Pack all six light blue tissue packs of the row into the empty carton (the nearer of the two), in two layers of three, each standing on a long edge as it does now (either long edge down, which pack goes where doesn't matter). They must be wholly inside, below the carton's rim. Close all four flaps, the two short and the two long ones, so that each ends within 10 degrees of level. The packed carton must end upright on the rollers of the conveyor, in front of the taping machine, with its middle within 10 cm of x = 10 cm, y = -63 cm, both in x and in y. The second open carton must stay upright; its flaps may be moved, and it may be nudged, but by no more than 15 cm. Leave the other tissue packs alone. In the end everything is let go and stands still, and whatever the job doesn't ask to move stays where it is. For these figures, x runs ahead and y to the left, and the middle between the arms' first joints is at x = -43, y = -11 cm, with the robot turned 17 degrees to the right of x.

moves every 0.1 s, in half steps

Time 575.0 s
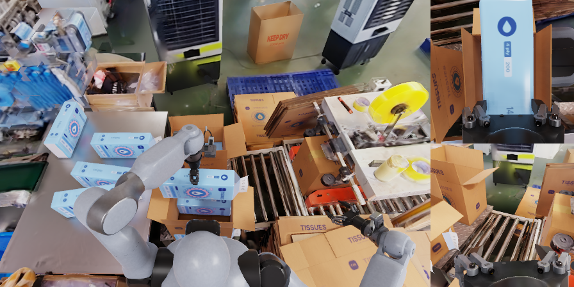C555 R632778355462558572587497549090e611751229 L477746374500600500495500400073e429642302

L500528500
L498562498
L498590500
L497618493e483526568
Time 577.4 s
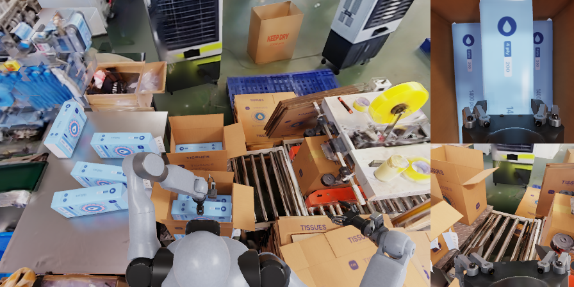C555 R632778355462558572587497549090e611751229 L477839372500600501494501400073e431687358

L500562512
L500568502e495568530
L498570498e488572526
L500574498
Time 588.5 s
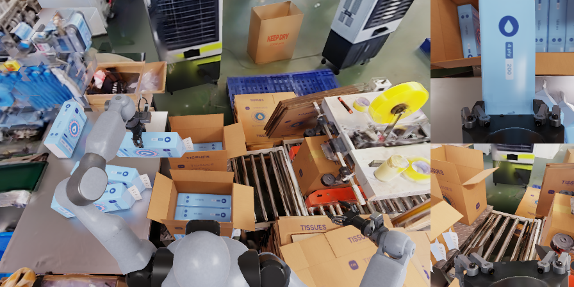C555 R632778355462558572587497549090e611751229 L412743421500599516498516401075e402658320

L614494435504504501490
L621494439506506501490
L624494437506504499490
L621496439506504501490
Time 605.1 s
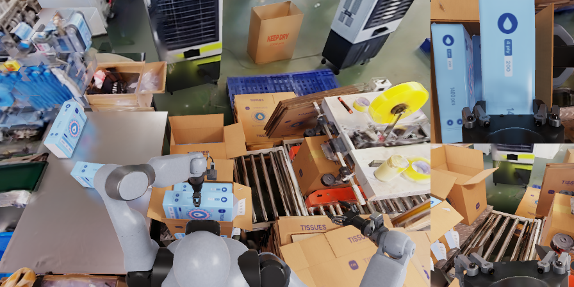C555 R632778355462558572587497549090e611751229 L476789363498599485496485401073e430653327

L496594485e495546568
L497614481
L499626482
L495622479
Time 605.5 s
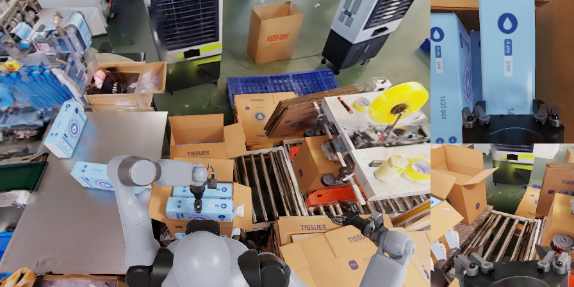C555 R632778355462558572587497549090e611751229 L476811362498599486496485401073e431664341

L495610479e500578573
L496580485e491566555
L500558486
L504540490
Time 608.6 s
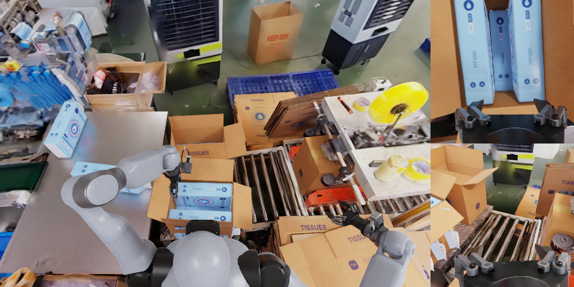C555 R632778355462558572587497549090e611751229 L450783376500600496491496401088e410653318

L377452545506498499500
L373464546
L370478540502500500500
L366486539e438528484
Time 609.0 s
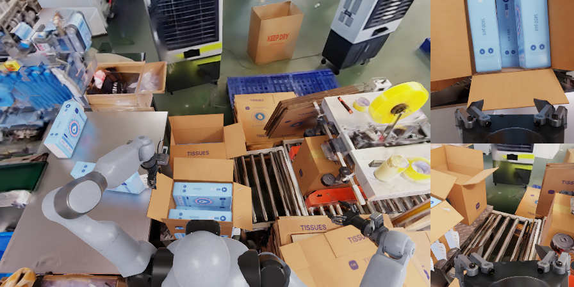C555 R632778355462558572587497549090e611751229 L422775385500600499489499401088e398655310

L366492537502500500500e439534490
L368496537
L366498537
L364500537500500500500
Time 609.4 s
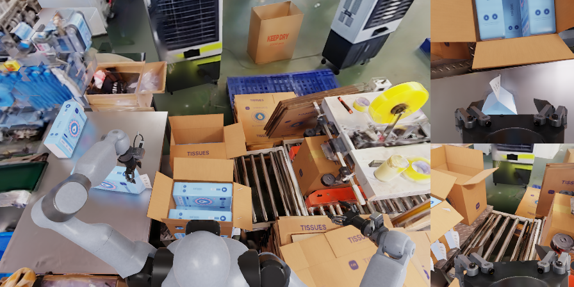C555 R632778355462558572587497549090e611751229 L396774392500600500487500401088e388662310

L364500537
L363500534
L363500534500500500500
L362500536
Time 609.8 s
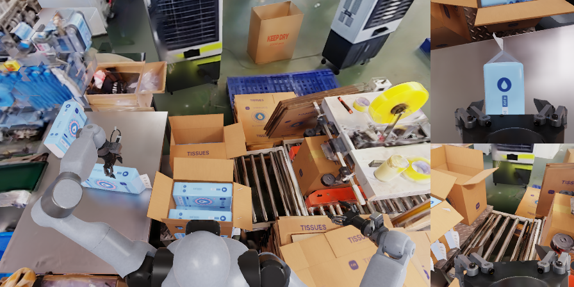C555 R632778355462558572587497549090e611751229 L370773399501600500485500401088e382669314

L373500534
L385498532500498502500
L419498523
L447500516
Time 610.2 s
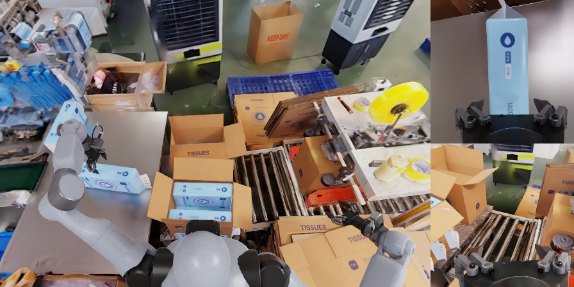C555 R632778355462558572587497549090e611751229 L350773404500600499485499401088e379677321

L479500507
L491500503
hold
hold
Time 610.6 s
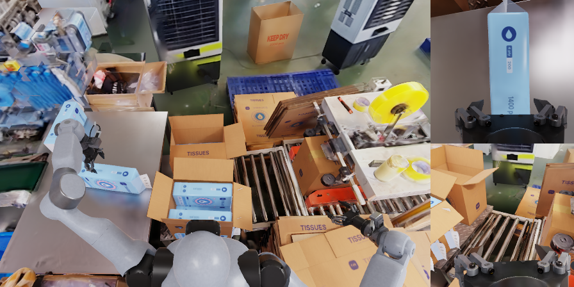C555 R632778355462558572587497549090e611751229 L348773405500600500485500401088e379678322

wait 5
L500512498
L499524496
L497544491
L496556489
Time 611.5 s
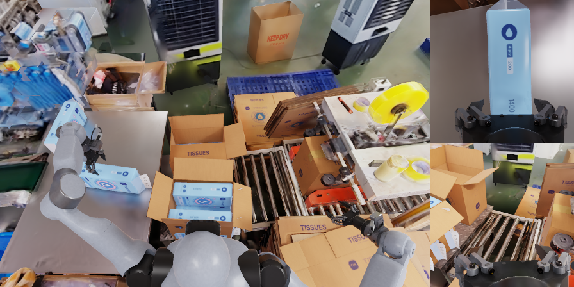C555 R632778355462558572587497549090e611751229 L348778405500600500485500401088e378679322

L498554489
L499546492
L499536496
L499530496
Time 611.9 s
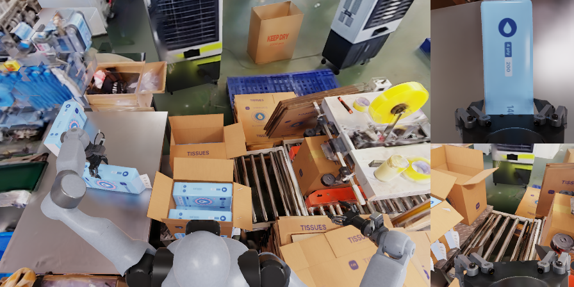C555 R632778355462558572587497549090e611751229 L348787404500600500485500401088e377681323

L499518496500500500460
L498508498500500500460
L498502498500500500460
L498502498500500500460
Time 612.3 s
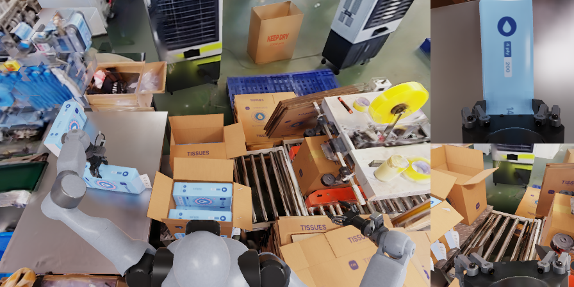C555 R632778355462558572587497549090e611751229 L348788404500600500485500401074e377682323

L498502498500500502460
L498502498500500502460
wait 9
L500490498
L500478498
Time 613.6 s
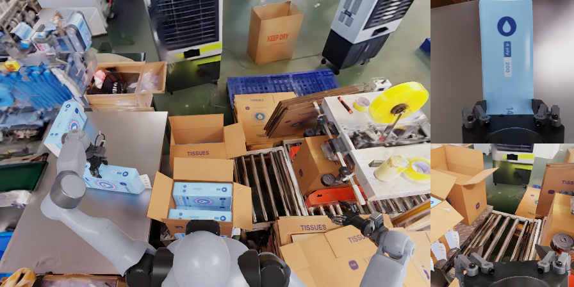C555 R632778355462558572587497549090e611751229 L348788403500600499485499401073e377681322

L519450497
L536426502
L560398506
L571384499502498500490
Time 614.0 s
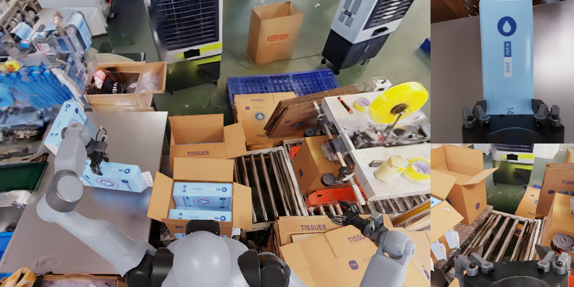C555 R632778355462558572587497549090e611751229 L356774401500600498486498401073e380674318

L582380495
L588382496
L603400490
L614414486e563432464
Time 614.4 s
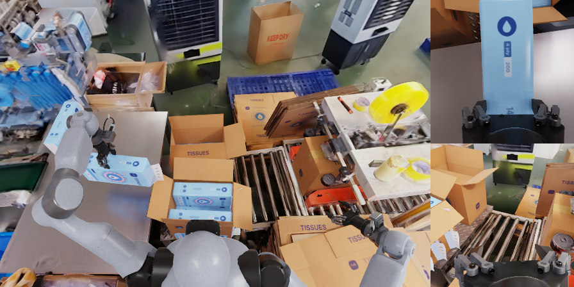C555 R632778355462558572587497549090e611751229 L375754399501600498487499401073e387663311

L625436478502500500490e571432465
L622450473
L627472468502498502490
L635482469
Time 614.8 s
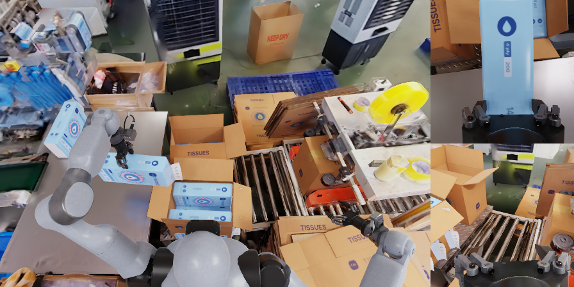C555 R632778355462558572587497549090e611751229 L401746393500600499489499401073e399652305

L637490467502500500490
L633494467502498500490
L633496467e566468482
L633494467502500502490e563474486
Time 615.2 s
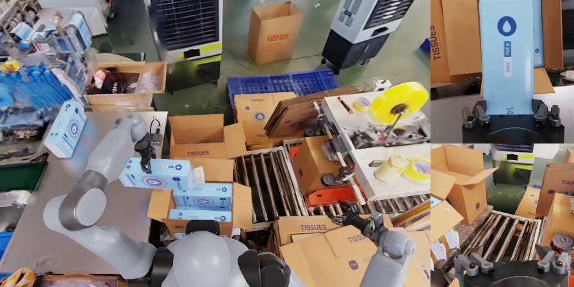C555 R632778355462558572587497549090e611751229 L428746387501600499491499400073e410646302

L631496469
L633496469502498502490
L635496469
L635496469e526496512
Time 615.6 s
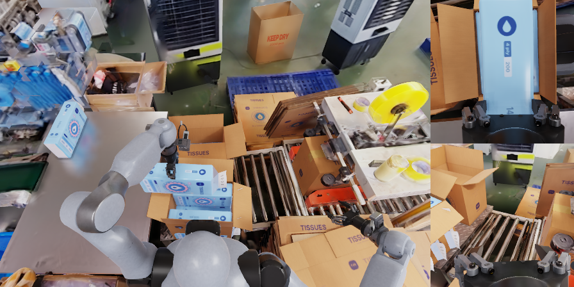C555 R632778355462558572587497549090e611751229 L455746380500600499494499400073e422643301

L622496473502500500490e515502519
L614498474
L578498482
L550496492502500502490
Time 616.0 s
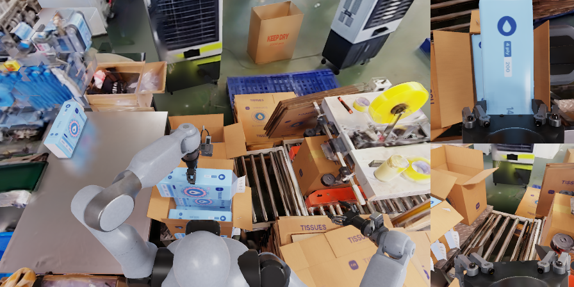C555 R632778355462558572587497549090e611751229 L474746375500600498494498400073e427643304

L522494504
L510496504e495502503
L501496504e489502502
L502496502
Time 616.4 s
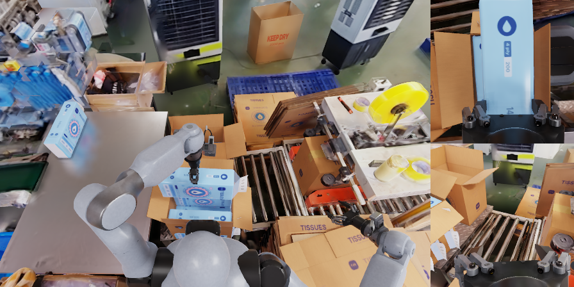C555 R632778355462558572587497549090e611751229 L476746375500600499494499400073e428643305

L502496502
L502496502
L500496502
L500496502
R489508502500496500460 L501510504
R479514507500490500460 L501524504
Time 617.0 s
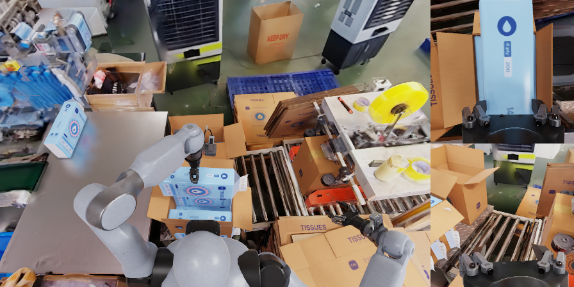C555 R631779355461558571586497550071e612750230 L476747376500600500494500400073e428643306

R453532515500478500460e518466511 L502562500
R436544520500470502460e527456521 L502590500496498501490
R426560516496466501460 L500616500482500501490
R424560518496464501463 L499628504471500501490e511554619
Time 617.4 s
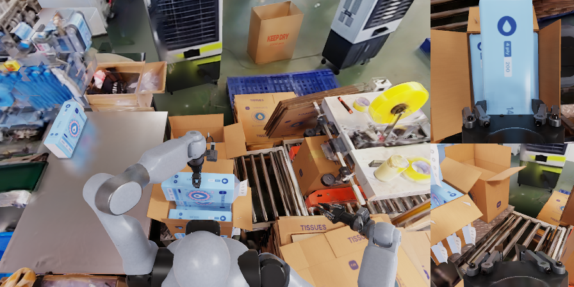C555 R618787359446558561573497568014e616744235 L477765377500600494494494400073e429648317

R420560519498464502478 L496614512473498502490e508560615
R422558522498464502493e539458561 L498594512480500501490
R422560522498464502500e541450571 L500574510488500500490
R422564518496464501500 L499568506492500501490
